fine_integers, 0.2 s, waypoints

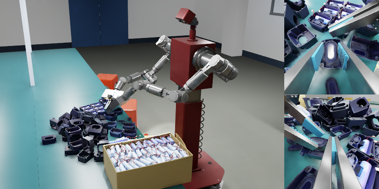R 544 -145 61, 60 69 -41, 76 -65 1, 0. L 525 -104 59, 44 -55 -71, -78 -63 0, 29. Camera 943 1681 840, -32 -88 -34, -94 34 0
54358,-14524,6108,-21055,-9667,-13668,0,52492,-10397,5919,23814,-11389,9773,2943

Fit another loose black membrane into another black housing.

54460,-14419,6032,-21028,-9748,-13675,0,52508,-10406,5759,23811,-11424,9772,1889
